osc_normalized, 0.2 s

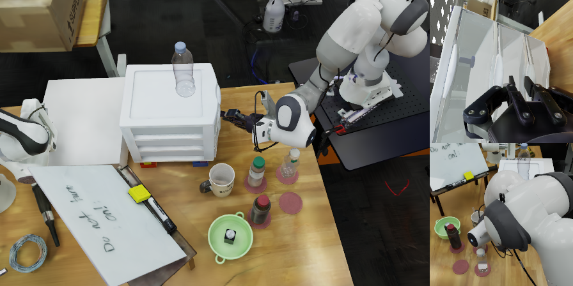R 609 12 176, 60 -73 -33, -44 4 -90, 22. Camera 888 728 1255, -16 -49 -86, -95 32 0

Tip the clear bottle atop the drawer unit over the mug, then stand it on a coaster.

[-0.121, 0.111, 0.245, -0.144, 0.231, 0.151, -0.50]
